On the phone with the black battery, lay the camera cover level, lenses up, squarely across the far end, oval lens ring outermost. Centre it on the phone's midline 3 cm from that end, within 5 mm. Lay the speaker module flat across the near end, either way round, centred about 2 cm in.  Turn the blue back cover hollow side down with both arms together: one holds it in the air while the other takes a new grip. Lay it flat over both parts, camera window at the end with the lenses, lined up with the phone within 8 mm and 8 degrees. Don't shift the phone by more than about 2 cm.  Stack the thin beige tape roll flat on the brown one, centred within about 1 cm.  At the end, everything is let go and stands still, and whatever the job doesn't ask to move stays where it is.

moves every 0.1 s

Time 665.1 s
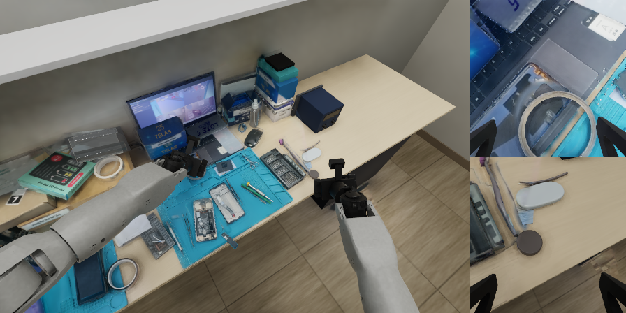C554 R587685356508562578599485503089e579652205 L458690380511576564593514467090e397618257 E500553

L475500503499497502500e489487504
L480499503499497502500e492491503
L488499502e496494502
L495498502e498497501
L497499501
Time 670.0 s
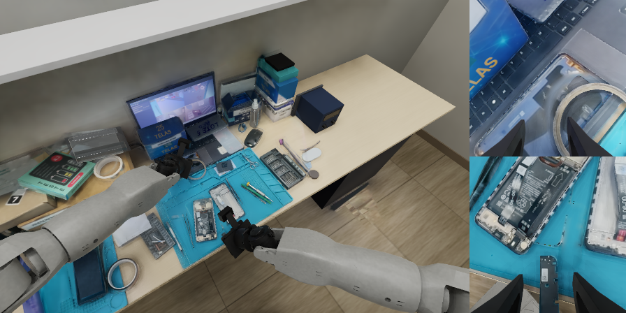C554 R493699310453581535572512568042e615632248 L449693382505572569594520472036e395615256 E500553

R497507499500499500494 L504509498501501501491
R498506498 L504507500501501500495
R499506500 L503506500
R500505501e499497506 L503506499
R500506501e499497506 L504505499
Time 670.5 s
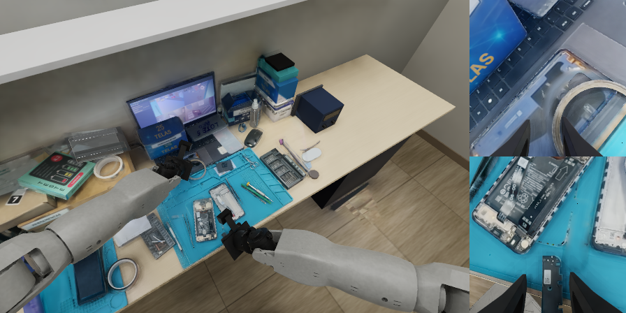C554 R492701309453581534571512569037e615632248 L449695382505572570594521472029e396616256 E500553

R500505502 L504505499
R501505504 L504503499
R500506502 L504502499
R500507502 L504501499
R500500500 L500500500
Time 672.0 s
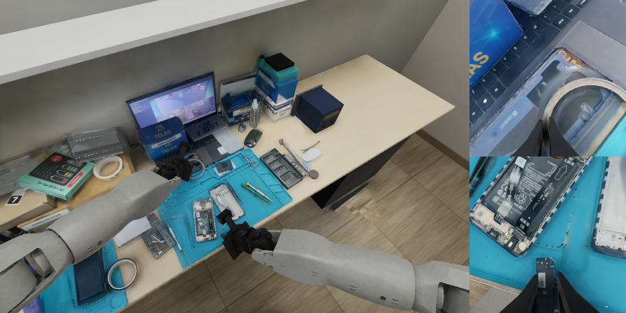C554 R492703309453581535571512569017e614632249 L450696382505572569593521471006e396616256 E500553

R501502499500500500491
R500501499499500500491
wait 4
R500498500 L500498500
R500496500 L500496499
R498488499500496500490 L497489493499499500495
R496481500500493500490 L493484488
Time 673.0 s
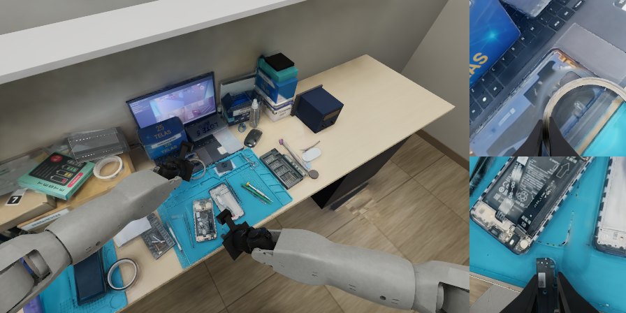C554 R492702308452582532569513571017e615631250 L451693380506572569594520471006e394616255 E500553

R492476502501490501490 L486482480499498499495
R491474507502488501490 L483483472498497499495
R494479509502491500490e503482526 L485490474497498500495
R493485509502491500490e501481528 L487494473497499500495
R491488507502488500490 L486493469497498500495
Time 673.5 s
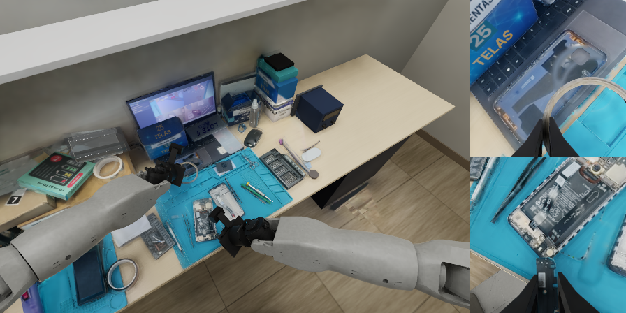C554 R487695307446582521554514583017e616625260 L445686369504574567595518474006e384611247 E500553

R490487508502487501490 L486493465497498499495
R491490510502489500490 L482497464497497500495
R491492508502489500490 L481500464497497500495
R490494506502488500490e492484524 L484500463497497499495
R492494506501492501490 L489500474
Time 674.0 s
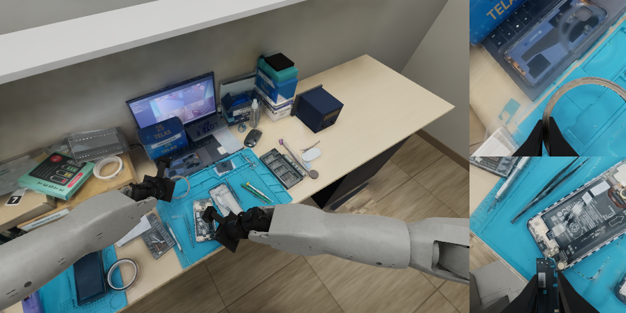C554 R484694307443582510537514592017e614619269 L439684353503577564596516477006e376605237 E500553

R492491510502492501490 L488500474498498500495
R490492508502490501490 L487499470498497499495
R489493506502488500490 L487498465497498498495
R490492507502492501490 L486501473497498500495
R490491507502492501490e492499506 L485501474498498500495
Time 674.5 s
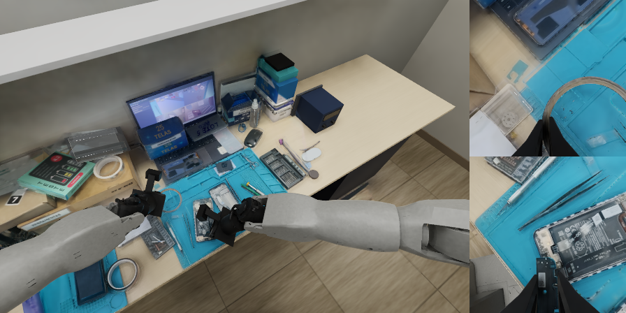C554 R480692309442582501520513597017e610614277 L432684338501579561597513481006e368597228 E500553

R491494505501490501490e491500505 L487499470498498499495
R490498502500489501490 L486499463497498499495
R492498500501492500490 L486501473497498500495
R491493506502492500490 L485500475498498500495
R490492507502489501490e488498507 L485499471498497499495
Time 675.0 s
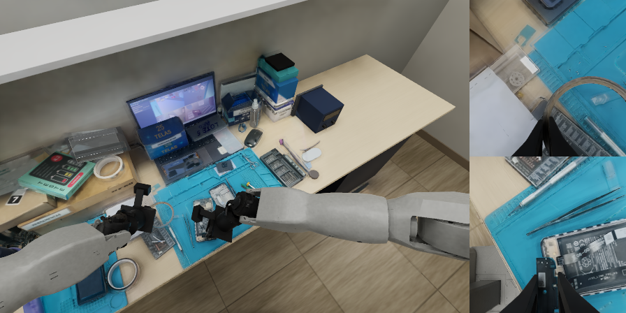C554 R477692309443582490503514599017e605612281 L427684325501581558598510484006e363588222 E500553

R489492507502488501490e486500506 L482498465497497499495
R490495503501493501490 L483501474497498501495
R492500498500493501490 L483501475497498501495
R492499501500491501490 L485500472498498499495
R492497506501491500490e488503502 L481499466497497499495
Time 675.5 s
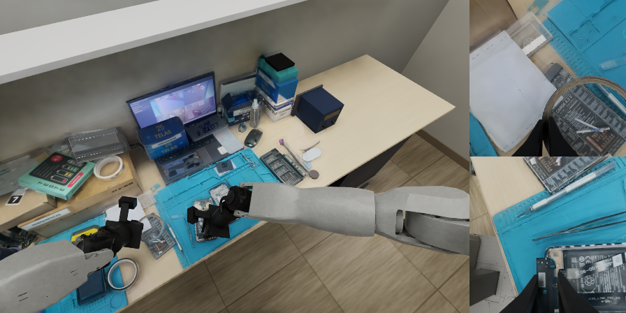C554 R474692309445581481487514598017e600612283 L420683312500583555599508488006e358577216 E500553

R492494508502494501490e491508497 L482501473497498500495
R493499502501497502490 L484500475498498500495
R498509493499496500490 L485499472498498499495
R498509497500496500490 L482498467497498499495
R496502501501497501490e494508495 L483500474497498500495
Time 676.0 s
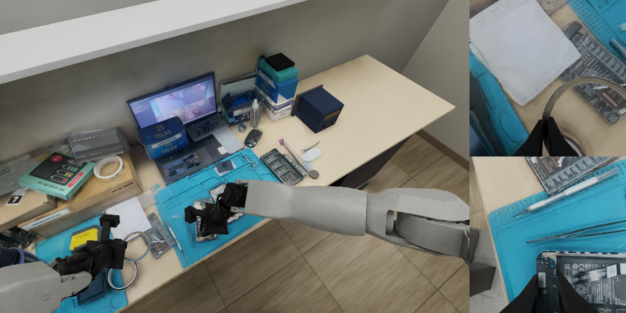C554 R472694310446581478481514597017e597614283 L413683299499585552599506491006e355566212 E500553

R496500501e496511492 L484501476497498500495
R497505499 L487501476498498499495
R500509495 L487501475498498499495
R499504498 L488501481
R498500501 L491503487
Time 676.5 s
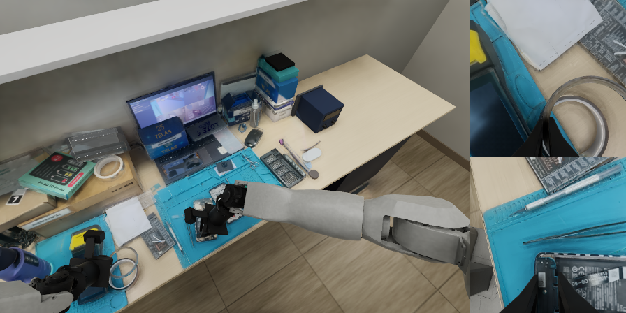C554 R472696310446581478480513597017e595617281 L405684288498587549600506494006e354557210 E500553

R498500501e498507494 L495505490499499499495
R498500501e498508493 L495506490
R498501497 L494505491
R499501496 L496505495
R498498499 L498506498
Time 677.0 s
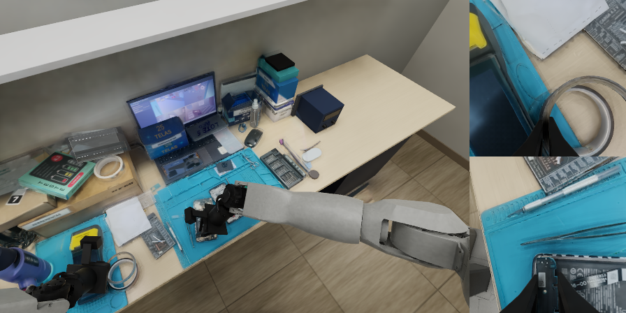C554 R471697310445581478480513597017e595619279 L404686284498588548600505495006e354556210 E500553

R498497501 L499507499
R499497501 L501506499
R499498501 L502506499
L501506500
L501504500
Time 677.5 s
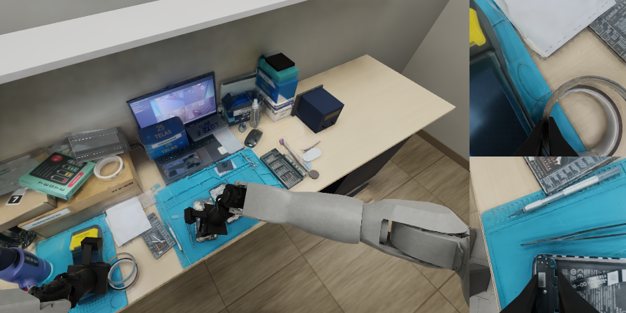C554 R471697310446581478480513597017e595620279 L403689285497588548600505495006e354558210 E500553

Re499503497 L502502499
Re499503497
hold
R500501497
R500501498
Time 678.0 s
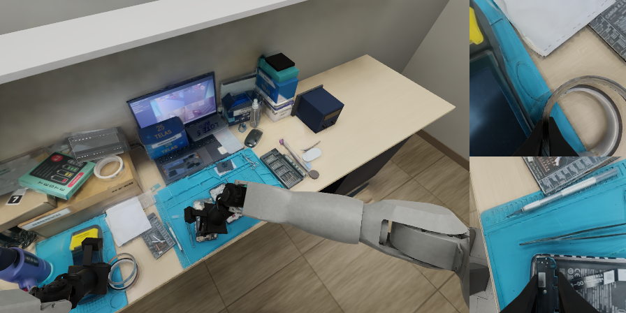C554 R471696311446581478479512597017e595620278 L403689284498588548600505495006e354558210 E500553

hold
hold
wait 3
R500501500 L500501500
R499502501500502500490
R499505500500503500490 L500504499499502500495
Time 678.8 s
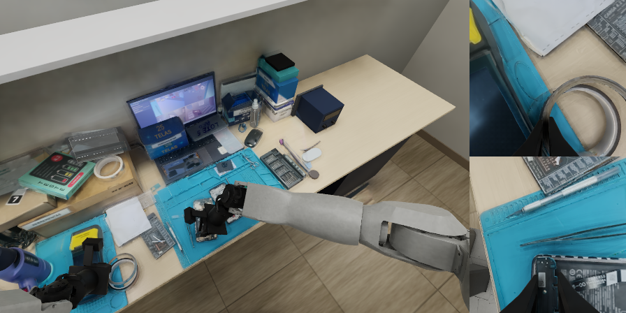C554 R471697311445581479481512597017e595621278 L404690284498588548600505495006e354559210 E500553

R499507499500503500490 L499506498
R500509499500503499490 L498508498498502500495
R500508500 L499509497498503500495
R500504501 L499506499
R500502501 L499506499499502500495
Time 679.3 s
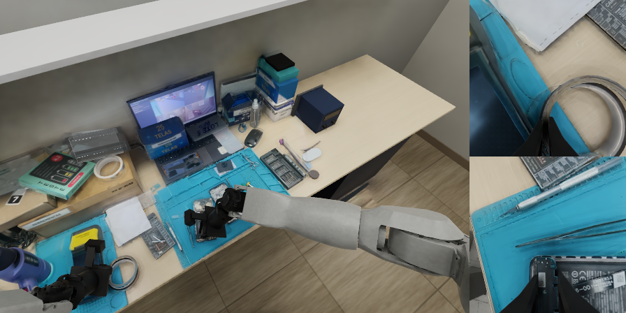C554 R471700310445582481484512598017e594622276 L403693284500589546599505490006e354560210 E500553

R500502501500501500490 L500507498
L498505499
L499504499
L500503500500501500495
L499503500
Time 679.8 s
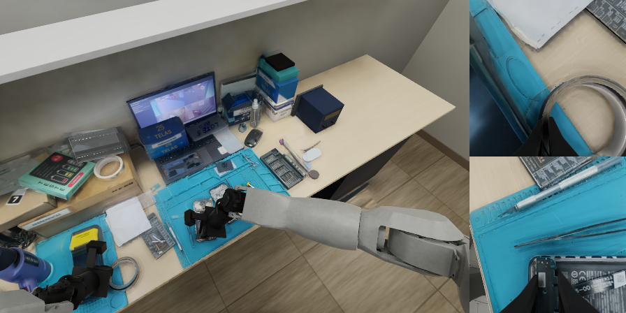C554 R471701310445582481484512598017e594623276 L403695283501589546599504489006e354562210 E500553

L500503499
hold
hold
hold
hold
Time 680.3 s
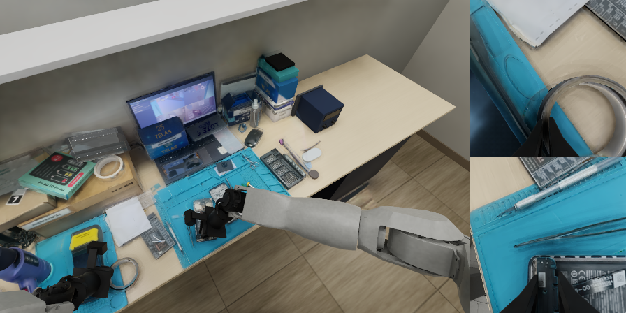C554 R471701310445582481485512598017e594623276 L403695283502589546599504489006e354562210 E500553

R500499501500500500514 L499500500500500501517
R500499501500500500511 L499500500500500500517
R500500501500500500508 L500500500499500500513
hold
hold
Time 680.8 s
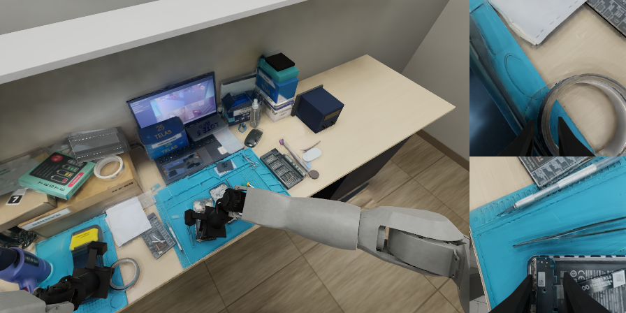C554 R471701310445582481485512598027e594623276 L403696283501589545599505488021e354562210 E500553

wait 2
R500497500 L500497500
R500495500 L500496500
R501491504500502501500 L501491504500501500500
R503487508501504501500 L502487509500503500500
R505483515502508501500 L504483519501505500500
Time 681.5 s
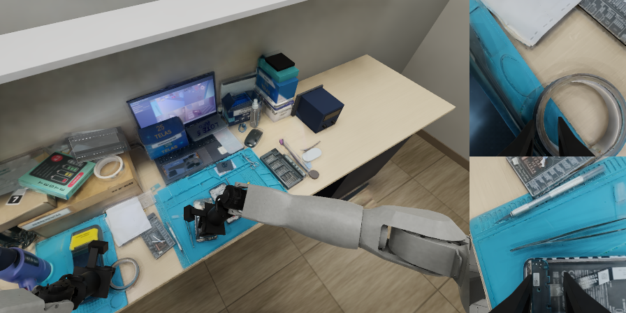C554 R470696313443581484489511599027e595623275 L405693284503590544599504486021e354561210 E500553

R509483520502512501500 L507480528501507500500
R510488521502513502505 L512483533501508500510
R510494519502513502505 L514487535501508500510
R509499514501511501500 L515491530501508500506
R507501512500510502506 L517495529500508499516
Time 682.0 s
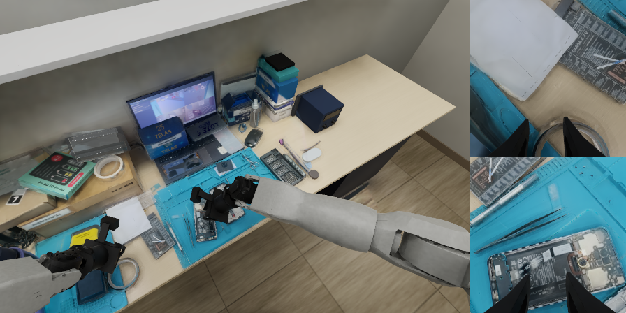C554 R474690325439579501511507599032e599624271 L411687298509590543596504472034e355565213 E500553

R506501516501511502506 L518497532500508499515
R507501519502512502500e504504493 L518498534501508500508
R508503517501511502507e503504494 L521498535501509499518
R509502518502511501507 L521499534500509499518
R507501519502512502500 L519498536501509499510
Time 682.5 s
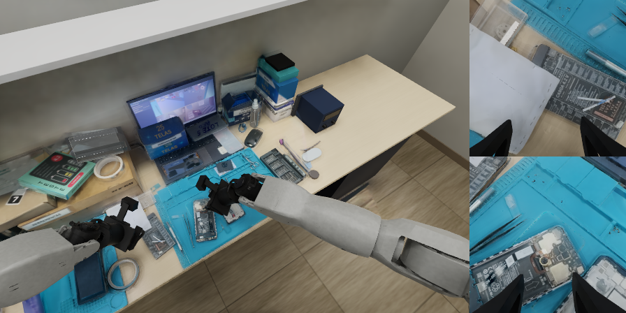C554 R477689336438576518531503595042e599627268 L420687313517590540590502457062e358577218 E500553

R504504508500507501500 L513497524501505499500
R504506507500507501507 L512498523501505500516
R505503515501510501507 L514499527500508500516
R506502519502512502500e497505495 L518500534500509500509
R503503509501506501500e500501499 L515497525501505499500
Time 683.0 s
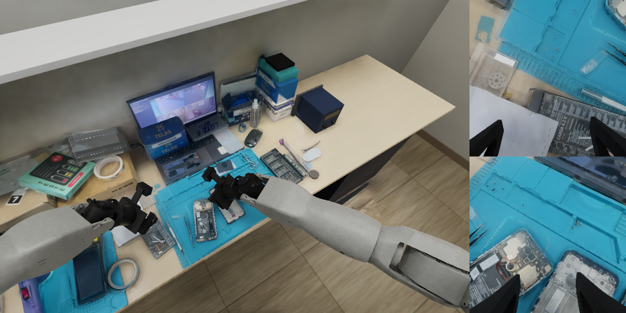C554 R480689344440574530547502588049e598630264 L427687326522590538584502446078e363586225 E500553

R503502510501506501507 L513497526501505499510
R505501517502510502507 L511500528500508500510
R505501520502512502500 L512502535500508501506
R504504516501511502507 L516497541501508499500
R503504516501511503507 L514496543502509499500
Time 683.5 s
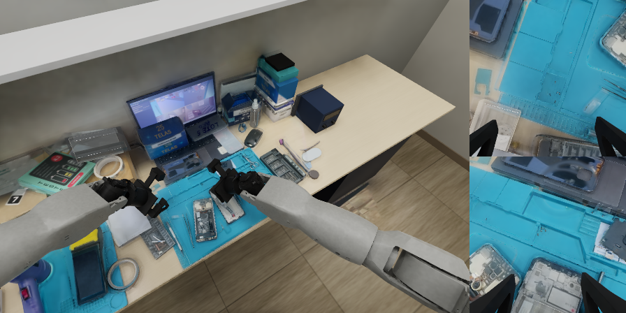C554 R483689353444572542560500580058e596633262 L433687338528590534577500436087e368594234 E500553

R503503517502511503500 L509497542502508500500
R504502518502511502507e490504497 L509498540501508500500
R504502518502512502507e490504498 L510498541501508499500
R504500520502512502500 L510497543501508499500
R501500511501506502500 L506496529501505500500e511499525
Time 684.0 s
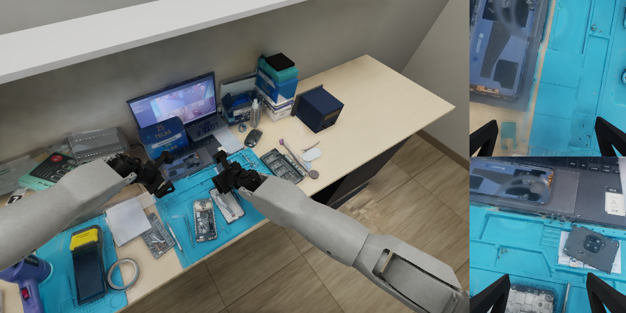C554 R486689365453567557577499564067e589636260 L438688357534590529566500425087e377599250 E500553

R500502509501506502506 L506496528501505500500e512498525
R504502515501510502506 L506497533501507499500
R505503519502512502500 L505498542502508500500
R502501522502513503507 L512499542501509500500
R503501523502514503507 L513499539501508499500
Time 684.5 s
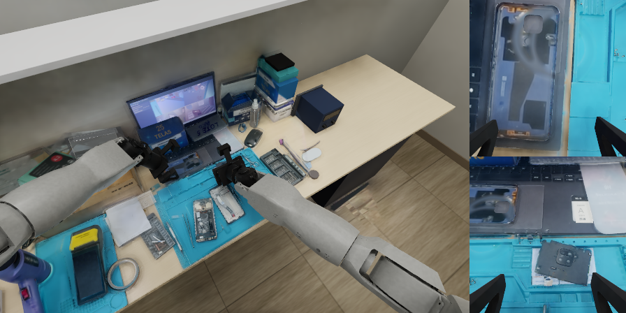C554 R490689375463563568588500547076e583638259 L441690372538589524555499416087e386600263 E500553

R501501516502510503500 L509499529501505499500
R500503513501508502506 L505503519501503500500
R503506514501509502505 L501507514500503501500
R504505512501508502500 L500509509
R500506507501505501500 L503507505
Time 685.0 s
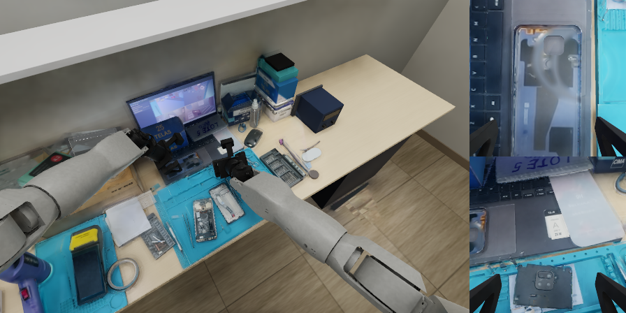C554 R491690383472560575594502533082e575638259 L442692381539589522551499414087e394601272 E500553

R500509504501504501500 L503506502
R501510504500503500500 L500507500
R501505502 L498505500
R500504501 L499503500
R500505501 L500502500
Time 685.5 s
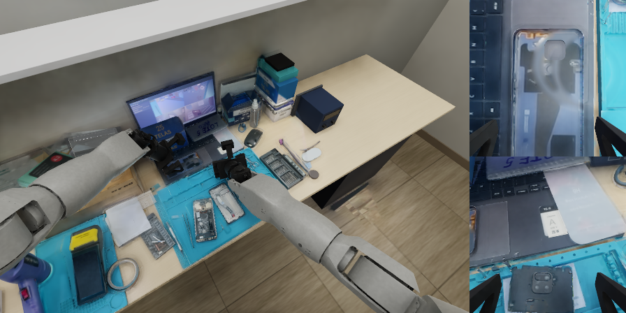C554 R492694384475560576595503530082e572638259 L443693381540589523551499414087e396602273 E500553

R500507501 L500503500
R500506500 L500503500
R500504500 L500502500
hold
hold
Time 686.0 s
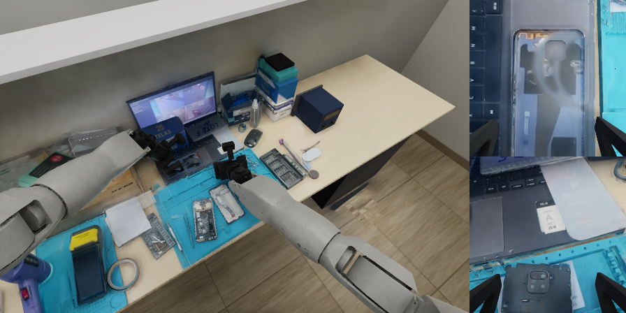C554 R492696384475560576596503529082e571638259 L443694382540589523550500414087e397602273 E500553

R498499500
hold
hold
hold
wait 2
R499501500 L500501499
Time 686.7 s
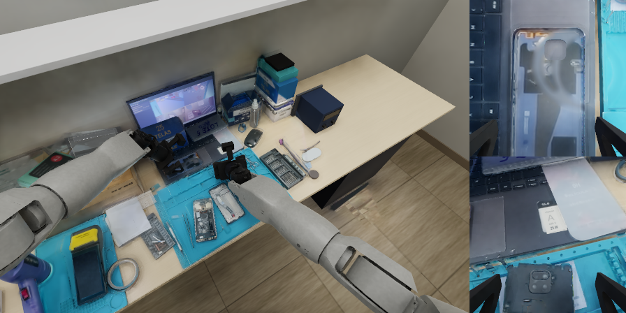C554 R492696384475560576596503529082e571638259 L443694382539589523550500414087e397602273 E500553

R499501500 L500502499
R498503499500501501500 L501505498499501499500
R496505497 L501506498
R496507496 L501506499
R496508496500501501500 L501506499
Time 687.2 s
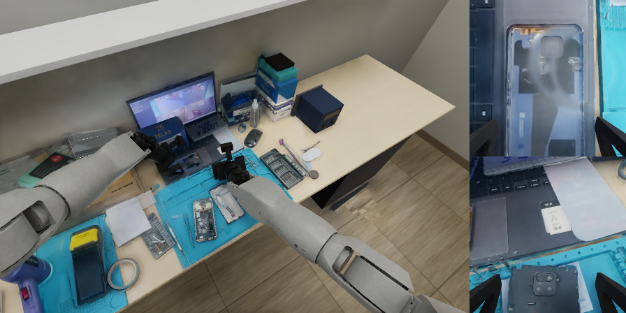C554 R490697384475559577596503529082e569639259 L443697381541589521550498413087e398603273 E500553

R498507496 L501504500
R499507496 L501504500
R500508497 L500504500
R500508498 L500505500
R499508498 L500506500
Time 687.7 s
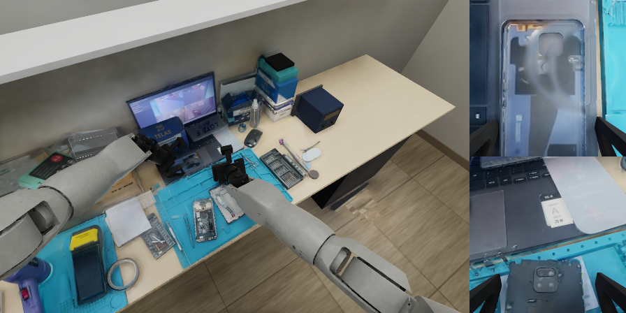C554 R490700383475559577596504528082e568639259 L443699381541589521549498413087e399604273 E500553

R499506499 L501506500
R500506499 L501506500
R500500500 L500500500
R500500500 L500500500500500500500
hold
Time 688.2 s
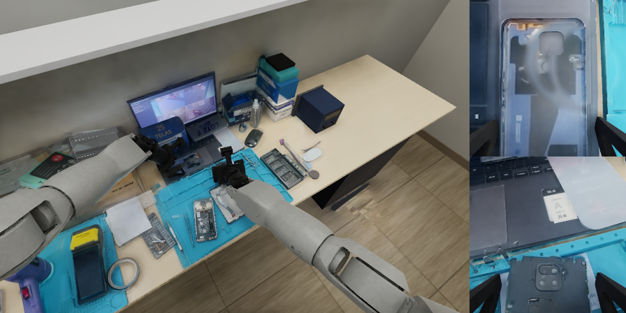C554 R490702383475559577596504528082e567639259 L444699381541589521549498413087e399604274 E500553

hold
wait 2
R500501500
R500502500
R500503499
R501504500
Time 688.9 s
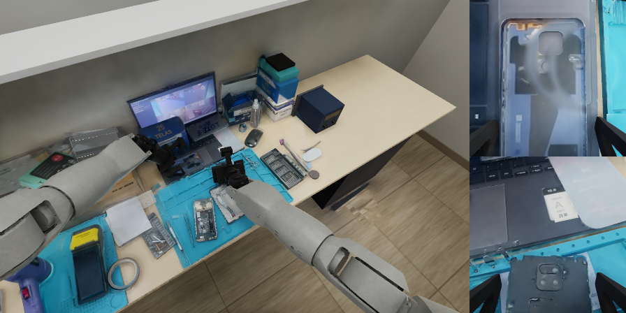C554 R490702383475559577596504528082e567639259 L444699381542588521549498413087e399604274 E500553

R501506499
R501507499
R500500500
R500500500500500500500
hold
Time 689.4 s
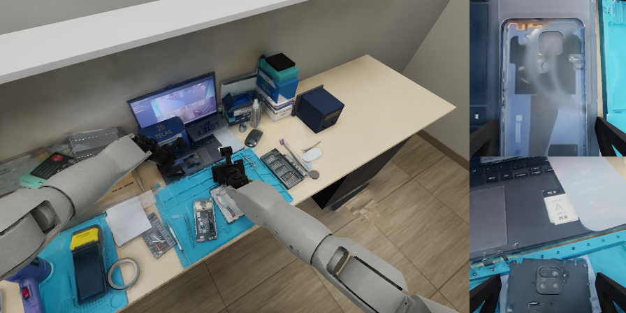C554 R490702384475558577596504528082e567639259 L444699381542588521549498413087e399604274 E500553

hold
hold
R500501499500500500472 L500500500500500500473
R500501499500500500472 L500500500500500500473
R500501499500500500485 L501500498499500500485
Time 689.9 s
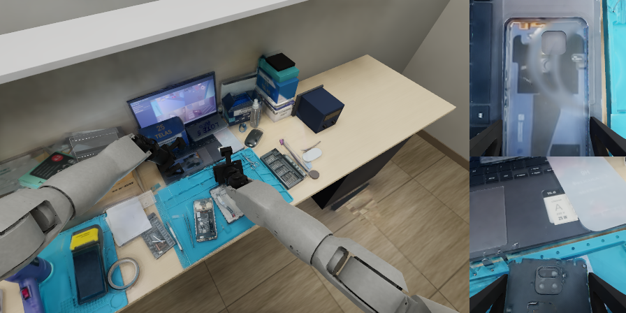C554 R490702384475558578596504528068e567639259 L443699381541588522549499413076e399604274 E500553

R500501500500500500486 L501500498499500500485
R500500500500500500486 L501500499499500500485
R500501500500500500486
hold
hold
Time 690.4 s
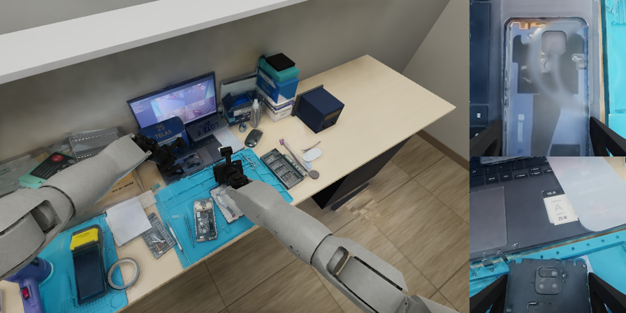C554 R490702384475558578596504528068e567639259 L443699381541589521549498413076e399604274 E500553

hold
hold
R500498499 L501498499
R500495499 L501495499
R499489493499500500490 L499489497500498497490
R496485487498501500490 L498482496500497495490
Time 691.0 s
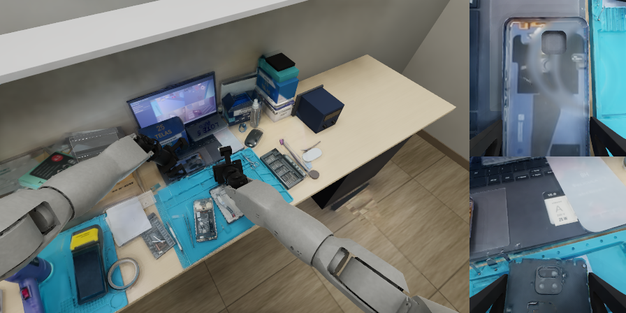C554 R490701383476558578596503528068e567639259 L446698380542588520549496413076e399604273 E500553

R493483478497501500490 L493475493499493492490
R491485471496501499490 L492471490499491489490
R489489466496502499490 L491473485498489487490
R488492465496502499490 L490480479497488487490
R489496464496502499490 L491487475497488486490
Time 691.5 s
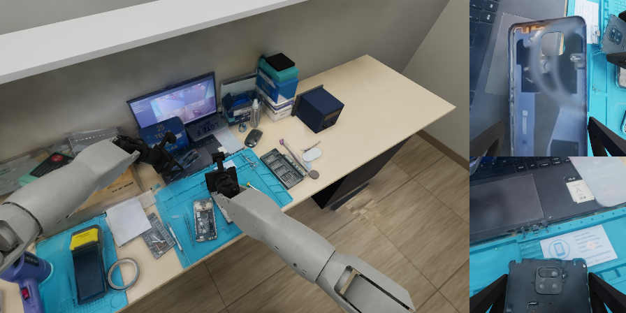C554 R485694370479564574597502525068e569643251 L446685373557579524559480422075e388603263 E500553

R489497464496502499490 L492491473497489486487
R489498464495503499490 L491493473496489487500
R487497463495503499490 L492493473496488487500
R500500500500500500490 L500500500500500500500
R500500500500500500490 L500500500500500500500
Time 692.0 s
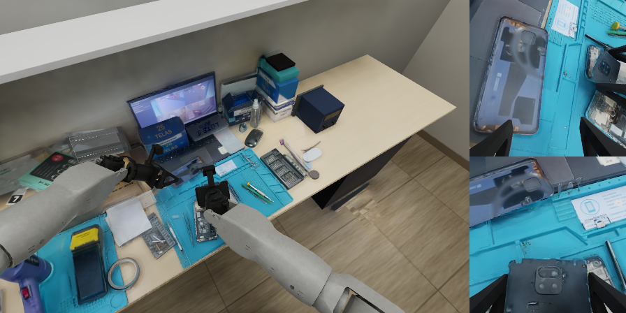C554 R477695354481569570597503524068e566647242 L444685360567569526565463433060e380603250 E500553

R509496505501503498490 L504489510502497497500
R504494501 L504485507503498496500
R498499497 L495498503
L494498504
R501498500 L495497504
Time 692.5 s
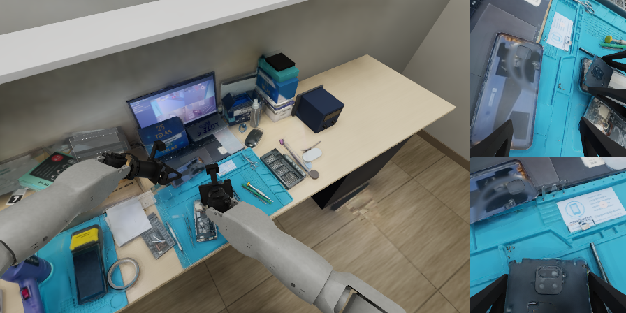C554 R481695356485569571598500520068e567646242 L447682362569566528564461434060e381604250 E500553

R501497501 L495496504
R501498501 L496497503
L498498502
L499498502
L500499501
hold
R497499493499500500490 L500500502500501502500
